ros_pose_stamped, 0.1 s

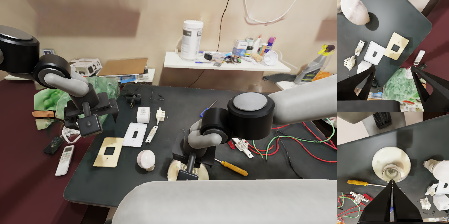R 238 -9 91, -2 1 -100, 34 94 0, 2. L 339 271 155, 0 1 -100, -42 91 1, 88. Base. Camera 66 60 487, 70 -1 -71, -1 -100 0
right_pose: {position: {x: 0.2376, y: -0.0094, z: 0.0909}, orientation: {x: -0.172, y: -0.985, z: -0.001, w: 0.010}}
right_gripper: {position: 0.0018}
left_pose: {position: {x: 0.3388, y: 0.2708, z: 0.1552}, orientation: {x: 0.216, y: -0.976, z: -0.004, w: 0.002}}
left_gripper: {position: 0.0881}
base: {forward: 0.0000, left: 0.0000, turn_left: 0.000}

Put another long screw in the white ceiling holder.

right_pose: {position: {x: 0.2290, y: -0.0102, z: 0.0782}, orientation: {x: -0.175, y: -0.984, z: -0.001, w: 0.009}}
right_gripper: {position: 0.0000}
left_pose: {position: {x: 0.3388, y: 0.2707, z: 0.1550}, orientation: {x: 0.216, y: -0.976, z: -0.004, w: 0.002}}
left_gripper: {position: 0.0892}
